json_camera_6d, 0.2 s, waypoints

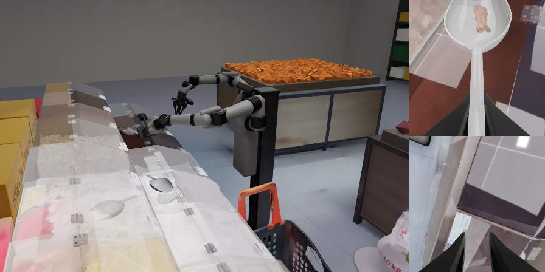R -171 -149 2330, -22 97 11, -71 -8 -70, 25. L -372 3 2076, -56 33 76, 76 -14 63, 12. Base. Camera 778, 0 -94 -34
{"right": {"position": [-0.171, -0.149, 2.330], "rotation": [0.666, 0.230, -0.709, -0.713, -0.081, -0.696], "gripper": 0.025}, "left": {"position": [-0.372, 0.003, 2.076], "rotation": [-0.314, -0.935, 0.167, 0.763, -0.144, 0.630], "gripper": 0.012}, "base": [0.000, 0.000, 0.000]}

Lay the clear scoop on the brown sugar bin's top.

{"right": {"position": [-0.171, -0.150, 2.329], "rotation": [0.668, 0.225, -0.709, -0.711, -0.086, -0.698], "gripper": 0.025}, "left": {"position": [-0.372, 0.010, 2.077], "rotation": [-0.319, -0.932, 0.174, 0.755, -0.139, 0.640], "gripper": 0.000}, "base": [0.000, 0.000, 0.000]}
